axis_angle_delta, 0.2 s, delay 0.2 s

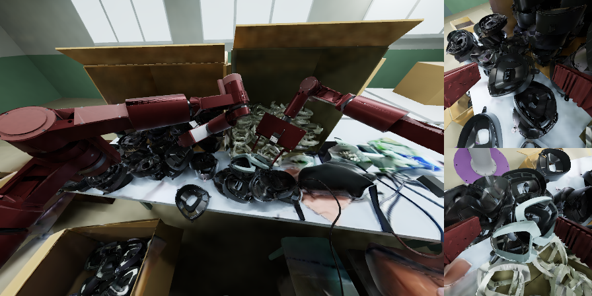R 701 -167 921, -30 43 -85, 53 82 23, 92. L 753 154 973, 44 66 -61, 77 -63 -12, 92. Base. Camera 320 0 1305, 74 2 -67, 1 -100 -2

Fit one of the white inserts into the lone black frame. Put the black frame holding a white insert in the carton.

right position: 0.0 0.0 0.0
left position: 0.0 0.0 0.0; rotation: -0.41 0.00 -0.91 0.1
base: 2.0 -0.6 0.1
